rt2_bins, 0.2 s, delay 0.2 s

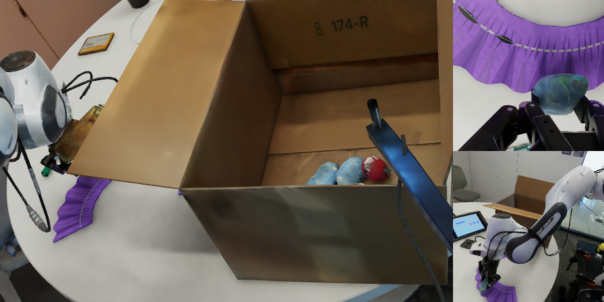R 637 384 50, 5 26 -96, -95 31 3, 40. Camera -4 -561 871, 56 48 -67, 31 -88 -36

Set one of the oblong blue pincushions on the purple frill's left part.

0 128 128 124 128 128 128 252
